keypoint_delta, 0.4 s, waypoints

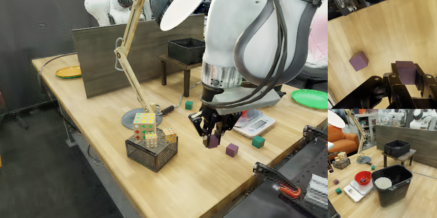R 117 358 459, -3 100 2, -95 -2 -31, 26. Camera 433, -1 49 87, 100 2 0

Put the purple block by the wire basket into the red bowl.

R589448648472499485524500495
